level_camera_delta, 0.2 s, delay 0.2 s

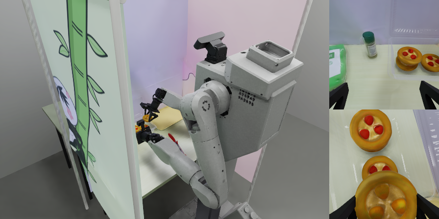R -121 1047 1426, -47 87 -16, -42 -6 90, 66. L -177 999 1190, -60 36 72, 77 1 64, 89. Camera 1149, 0 56 83, 100 0 0

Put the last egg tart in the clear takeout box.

R490508494499501495494
